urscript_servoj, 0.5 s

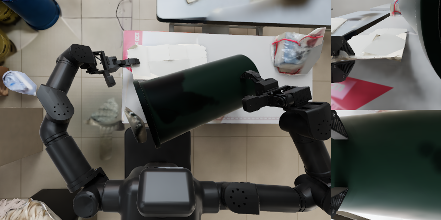R joints -72 -96 58 -124 -9 11 85, 403 -382 1011, 23 8 -97, 92 32 24, 89. L joints 86 146 49 -46 -19 -55 22, 558 126 824, 26 -82 -51, -15 49 -86, 10. Camera 296 21 1754, 0 -6 -100, 1 -100 6
servoj([-1.2492, -1.6838, 1.0169, -2.1606, -0.1518, 0.1955, 1.4754]) # right
rq_move(45) # right
servoj([1.5078, 2.5552, 0.8487, -0.7969, -0.3244, -0.9540, 0.3874]) # left
rq_move(232) # left

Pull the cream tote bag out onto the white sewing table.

servoj([-1.2471, -1.6815, 1.0186, -2.1614, -0.1520, 0.1976, 1.4782]) # right
rq_move(52) # right
servoj([1.5393, 2.5550, 0.8445, -0.7780, -0.3615, -0.9489, 0.4343]) # left
rq_move(255) # left
